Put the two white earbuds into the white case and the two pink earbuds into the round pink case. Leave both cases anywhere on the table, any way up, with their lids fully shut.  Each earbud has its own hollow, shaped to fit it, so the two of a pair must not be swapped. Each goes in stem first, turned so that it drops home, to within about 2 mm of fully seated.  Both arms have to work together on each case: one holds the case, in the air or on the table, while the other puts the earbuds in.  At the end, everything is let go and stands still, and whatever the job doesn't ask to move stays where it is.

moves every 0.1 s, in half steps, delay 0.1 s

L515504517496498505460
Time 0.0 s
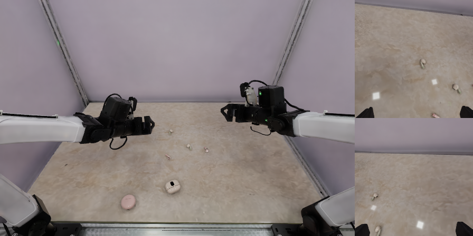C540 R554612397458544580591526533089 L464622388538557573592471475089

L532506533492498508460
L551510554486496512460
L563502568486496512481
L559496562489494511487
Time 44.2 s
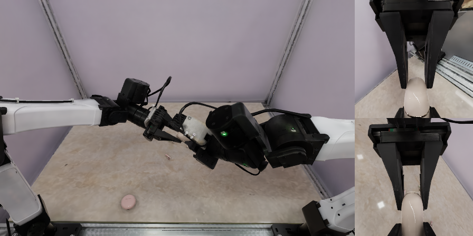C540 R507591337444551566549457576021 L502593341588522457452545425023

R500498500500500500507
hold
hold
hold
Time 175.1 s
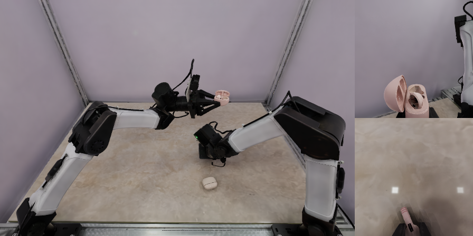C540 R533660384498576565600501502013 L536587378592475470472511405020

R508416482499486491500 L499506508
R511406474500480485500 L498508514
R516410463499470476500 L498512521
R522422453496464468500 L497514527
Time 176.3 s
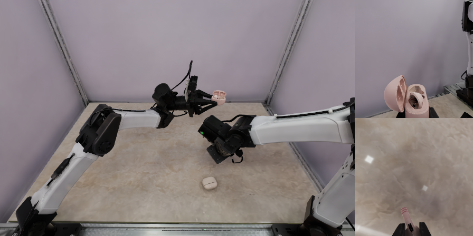C540 R540638365506583555582464545013 L535591385592475469472512405020

R524428480499462456500 L504556528
R517426490499462456500 L506558526497502501500
R512426497499462456500 L508560523
R510426502500460454500 L510560524
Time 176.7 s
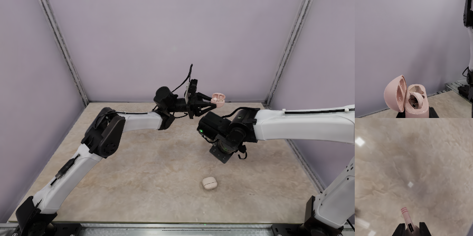C540 R541630362511583554564453560013 L536596387592475469471513405020

R509432504497460451500 L509564521
R509440504496460448500 L509562521
R509444504494460448500 L509564521
R508442501496460448500 L509564521
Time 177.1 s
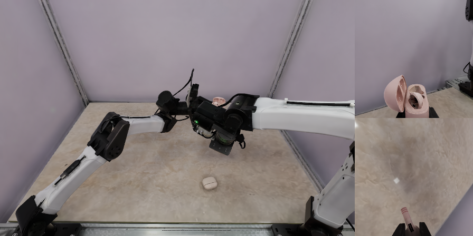C540 R539620362515582555542444572013 L537602389592475468471513405020

R507440503496460448500 L509564519
R507438503496460448500 L509566519
R505444515496460448500 L506570518
R505450524496460448500 L500572515
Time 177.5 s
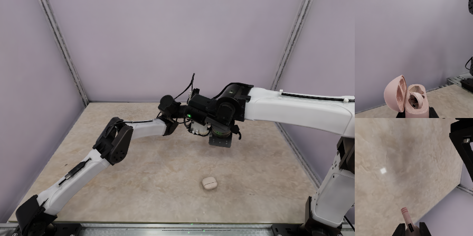C540 R537612363521580556516441579013 L538607390591474468471514405020

R503466549496460448500 L489578511494500504500
R501478570497460446500 L476578505
R498488586496462448500 L465578500
R500490591498466454500 L460578496
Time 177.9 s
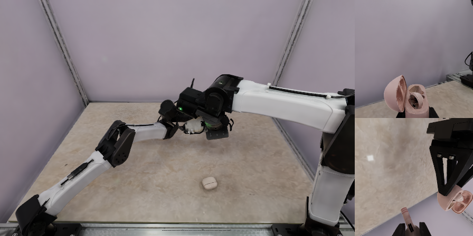C540 R533608369525577558488443581013 L538615390591475468470513405020

R503490580498472462500 L463550495
R505492565500476470500 L468518493504500495500
R505494554501480477500 L473494491508500492500
R505498550503484482500 L477486493508500492500
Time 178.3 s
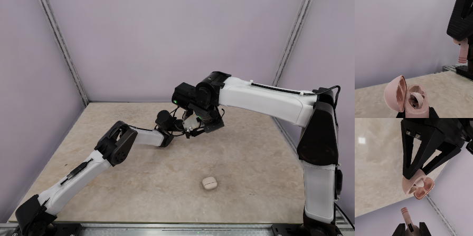C540 R532610379531575558467451581013 L533627390592477469470508405020

R505500545506488485500 L478480495508500492500
R503494538508492491500 L483474499508500492500
R504494532509496495500 L486472503505500493500
R505496528510498498500 L488474503504500495500
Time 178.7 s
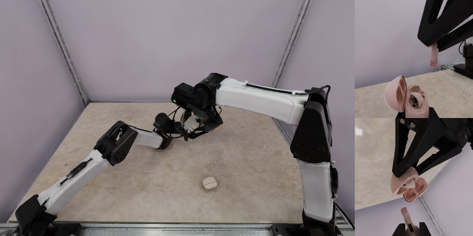C540 R532612383532574559458455579013 L531628388592477468470510405020

R508502527510500498500 L490476504
R511506526508500497500 L490478502
R514512523506502496500 L491478505
R516512520504502495500 L491482505
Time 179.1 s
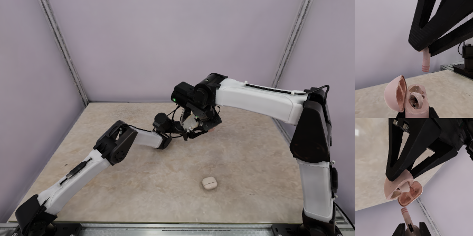C540 R531612385531573561457454577013 L531628388592476468470510405020

R515508517506502496500 L494486504
R515506515506502496500 L495488502
R514504513504502495500 L497490503
R514500513506502496500 L497490501
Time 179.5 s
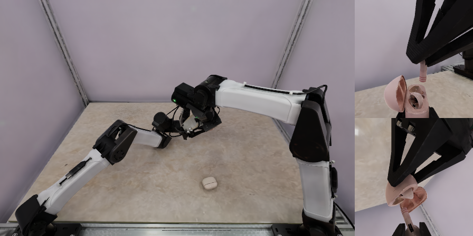C540 R531614386531573561456454577013 L530626388592476468470511405020

R514498513505504498500 L499494502
R515500511505504498500
R510498507
R506496502
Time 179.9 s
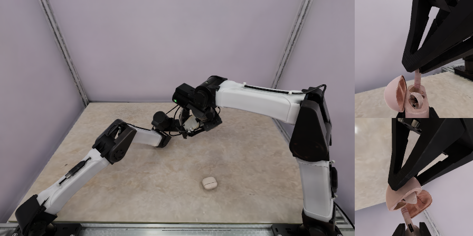C540 R533614387532572562456454577013 L530625388591475468470512405020

R500494500
R501494498
R499494497
R499494497
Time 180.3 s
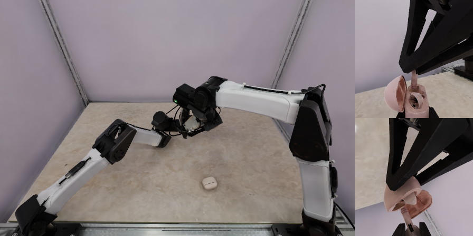C540 R533615388533571562456453577013 L530625388591475468470512405020

R499494497
R501494498
R499494497
R499494497
R501494498
R502498496497498507500
R502500496495498513500
R502506496491496516500
R499512497490496519500
R496518498491496516500
R492522499493496512500
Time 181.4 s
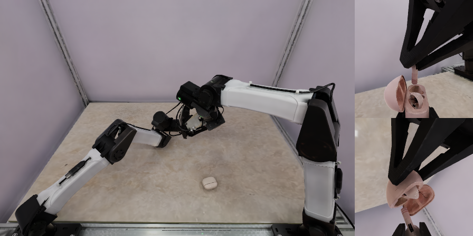C540 R535614387530573561458452577013 L530625388591475468470512405020

R489518500493496510500
R488512502494498508500
R491508501497498507500
R493506501497498507500
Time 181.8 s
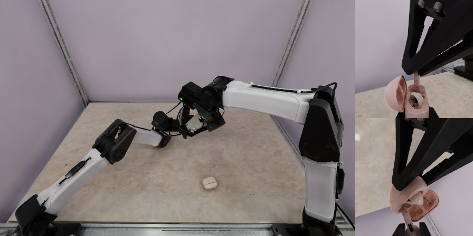C540 R534616387527575560459453578013 L530625388591475468470512405020

R493506501497498507500
R494506500498498506500
R496504498
hold
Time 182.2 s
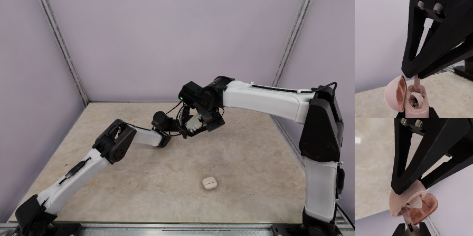C540 R534616387525576560459452578013 L530625389592475468470511405020

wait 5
R496502498
R491504496
R491502496
R494502498
R494502498
R494502498
R496506498
R496508498
R496512500
R497514501
R497516501
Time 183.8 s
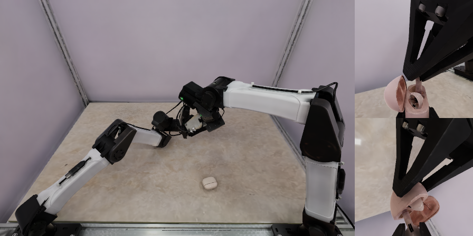C540 R533617387524577559460452578013 L530625389591475468470512405020

R499518502
R499514502
R499512502
R500510500
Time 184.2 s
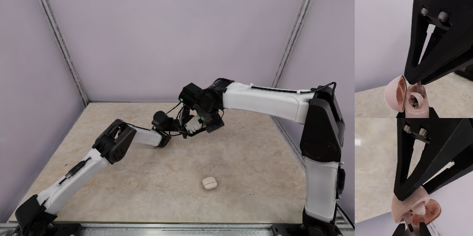C540 R533618387524577560460452578013 L530625389592476468470511405020

R500508500
R500508500
R500508500
R500508500
R500508500
R500508500
R500506500
R502506501
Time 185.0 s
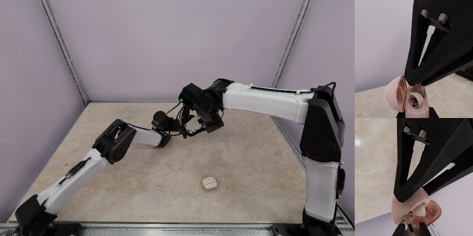C540 R533618387524576560460452578013 L530625389592476468470511405020

R502506501
R502506501
R502506501
R502506501
R502506501
R502506501
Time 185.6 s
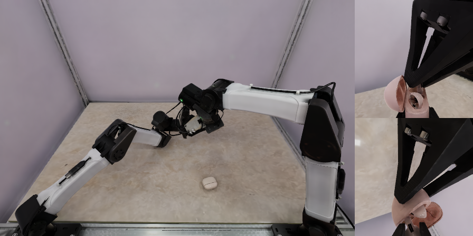C540 R533619387524577560460452578013 L530625389591475468470512405020

hold
hold
hold
hold
R503500499500500500514
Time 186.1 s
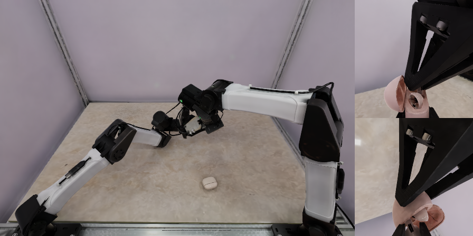C540 R533619387524577560460452578013 L530625389591475468470512405020

R503500499500500500509
R501500498498500499506
R500502496
hold
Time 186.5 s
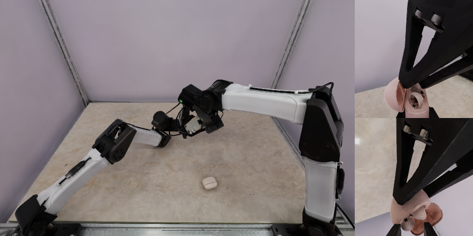C540 R533619388525576560460452578023 L530625389591476468470512405020

hold
hold
hold
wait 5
R497500501
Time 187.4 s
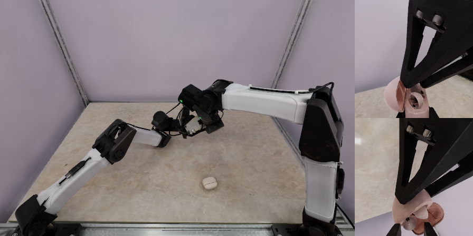C540 R533619387525577559459453578023 L530625389591476468470512405020

R496496505
R497490507506500502500
R497488507506500502500
R497488507506500502500
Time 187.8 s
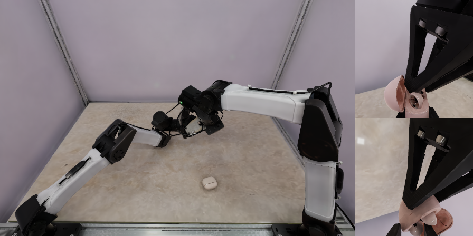C540 R533620386525578557459455579023 L530625389591475468470512405020

R497488507506500502500
R497490507506500502500
R498490506506500502500
R498490506
R497480501
R496466498
R497446492
R497432486
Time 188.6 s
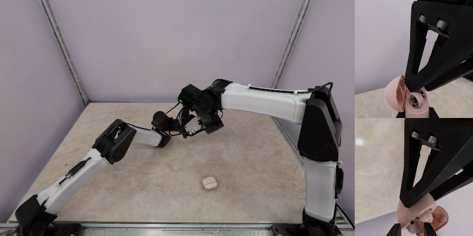C540 R532618387524577559460453578023 L530625389592475469471512405020

R504436471495500502500 L509494510
R506446459490500504500 L517484520
R512460451481498514500 L527470524
R510468446475496524500 L533472525498504506500
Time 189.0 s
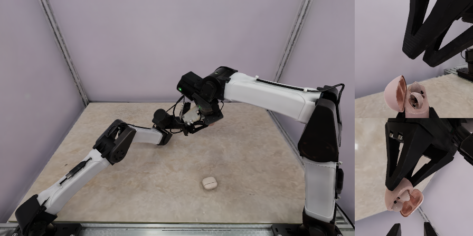C540 R530608387520577561462449577023 L531620391591473468471515405020

R507466438469494537500 L520486493498506510500
R502458438470494546500 L508498465499508513500
R502458440470494546500 L487514434498508514500
R500462444471492544500 L475484409508510508500
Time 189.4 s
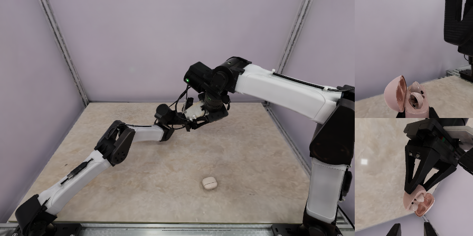C540 R530603381506584554468451581023 L533621392592477469471510405020

R497474446474490537500 L471444405518510494500
R493476445474490535500 L463420402527510488500
R494474443474488535500 L457426401528510486500
R496476444475490533500 L456446408522510490500
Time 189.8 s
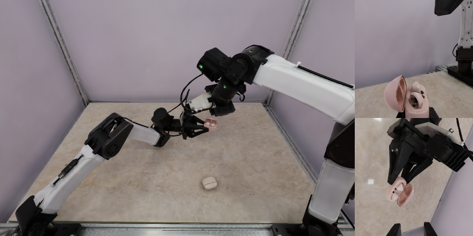C540 R529596377489587547474451584023 L530621381592481466467508406020

R497474440475488533500 L457448406521510491500
R498472438474488535500 L461448401520510493500
R498478438474486530500 L464448406518510493500
R495480435474486530500 L467438404521510491500
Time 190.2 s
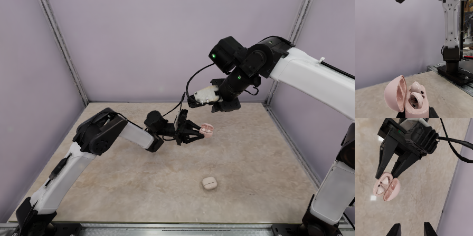C540 R528589372472586542479452585023 L524619370591483463465510407020

R493482430474486530500 L468438402521510491500
R490488431475486528500 L468448406518508494500
R483502428476488525500 L467448404518510494500
R477514427480488522500 L468450406515510495500
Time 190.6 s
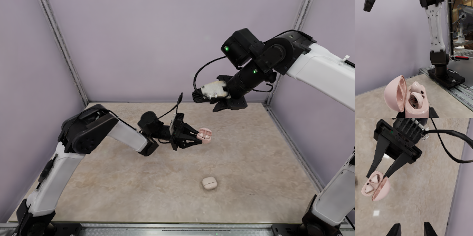C540 R528585365459584535481454587023 L520612357590484459462516409020

R470522433483490519500 L470460416512508497500
R464532441487492516500 L476466429510506498500
R461534453489494515500 L480474444507506499500
R465536464491496511500 L484484456504504500500
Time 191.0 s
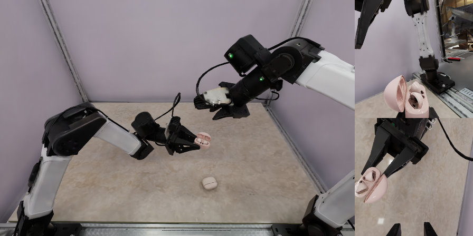C540 R526588358454583530481458589023 L517607347588485455459521411020

R471534470493496510500 L485488463
R473526476494496508500 L485488468
R480522481494498508500 L488488473
R485518485497498507500 L490486478
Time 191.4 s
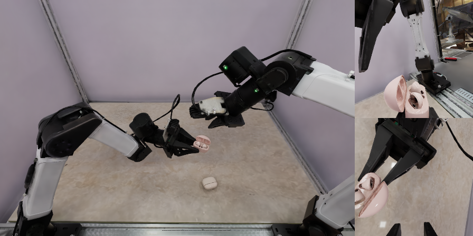C540 R523592355452583528481459589023 L516606343588486454457522412020

R488522486495498507500 L491486481
R491526485496496505500 L491488481
R491524485496496505500 L491488481502500501500
R491520485496496505500 L494486484
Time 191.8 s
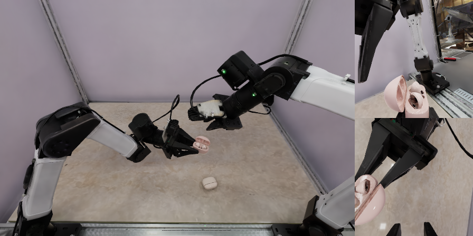C540 R522595355451583528482459589023 L515606342588486454457522412020

R494514484496496505500 L495490491
R494508484496496505500 L496496494
R494506482496496505500 L496498494
R494508482496496505500 L496496494
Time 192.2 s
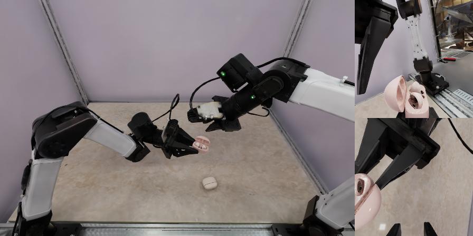C540 R522596355451582529482458589023 L515605341588486454457522412020

R494508482495496502500 L496494494
R496508483495496502500 L498494495
R494504489
R497504492
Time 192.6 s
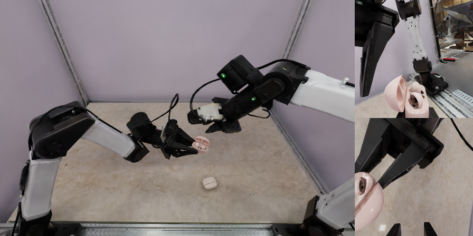C540 R521597354450582528482459589023 L514604340588486454457523413020

R498502495
hold
hold
hold
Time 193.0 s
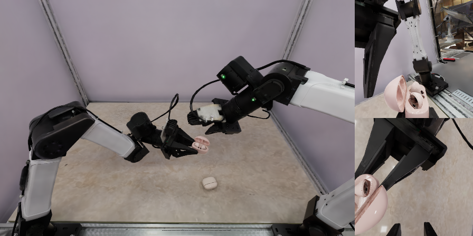C540 R521597353449582526481460590023 L514604340588486454457523413020

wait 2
R497500497
R495502491499500502500
R491502485
R490502483497500501500
R490498483
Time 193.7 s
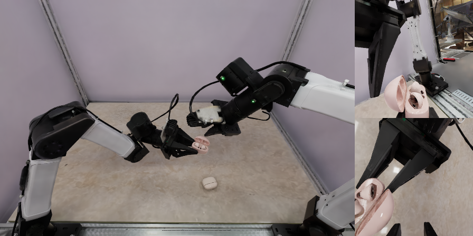C540 R520597351449582525481461590023 L514604340588486454457523413020

R492496483
R494492484
R493490482498502499500
R492490477 L500500504
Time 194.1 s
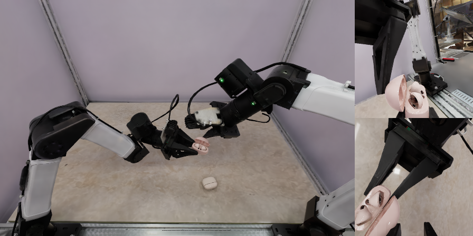C540 R519597349448582525481461590023 L514604340587487453457522413020

R490492476 L500498506
R491494475 L501498507
R492496473 L502498505
R497498477 L502498505
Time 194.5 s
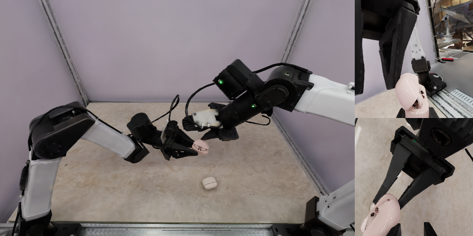C540 R516596345447581524481461590023 L514605339587487453456522413020

R501498483500504496500 L501498503
R507498494500506496500
R508500497500506496500
R509502499500504496500
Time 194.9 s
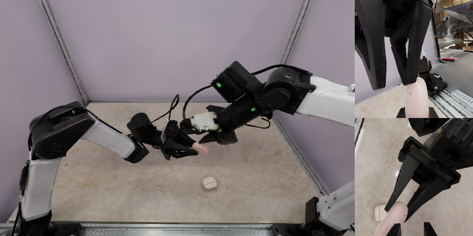C540 R515595342446581524481461590023 L514605340587487453457522413020

R508502501500504494500
R508494497500502494500
R508488492500502494500
R507476488
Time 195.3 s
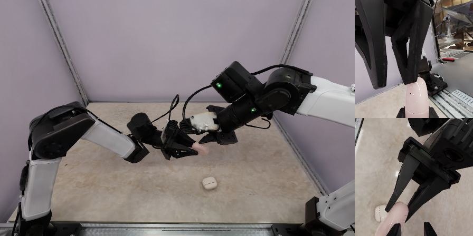C540 R515595342447581524482461590023 L514605340587486453457522413020

R505468487
R504460491
R504462495
R506478500500504494500
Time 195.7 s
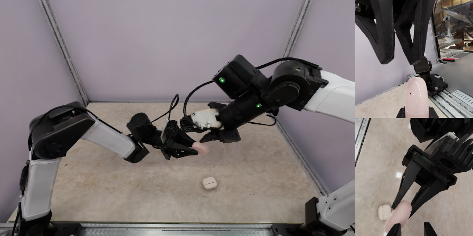C540 R515589339445580523481461590023 L514604340587486453457523413020

R505496504499504493500
R506508507499504491500
R503508508499504491500
R501506509500504494500
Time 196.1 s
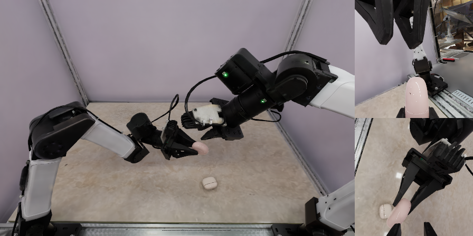C540 R516587338446581523481461590023 L514604340587486453457523413020

R501506509500504494500
R499504508
R500500504
R501498503
